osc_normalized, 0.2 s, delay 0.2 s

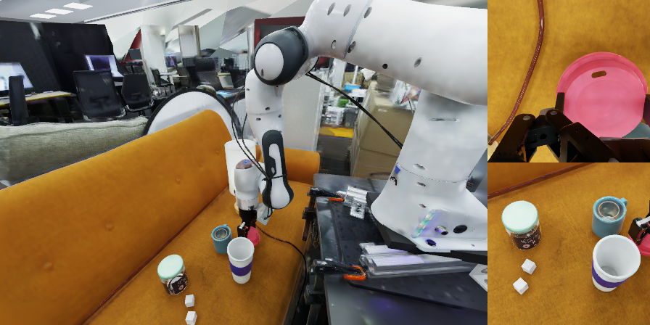R 425 -134 70, -2 0 -100, 22 97 0, 77. Camera 279 424 732, 24 -85 -48, -97 -25 -4

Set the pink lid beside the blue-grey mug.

[0.001, -0.001, -0.032, 0.000, 0.000, 0.000, -0.46]
